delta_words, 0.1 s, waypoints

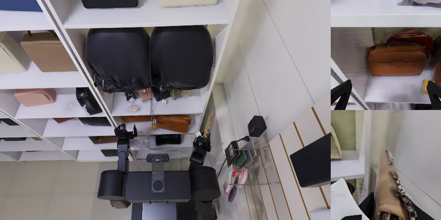R 221 1051 457, 40 -3 92, 91 -13 -40, 35. L -290 1183 577, -3 34 94, 100 1 3, 99. Camera 1446, -2 86 51, 100 2 0

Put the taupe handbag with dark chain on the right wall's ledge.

R right 27 down 31 away 12 tipnear 3 cw 3 close 35 L right 0 close 1
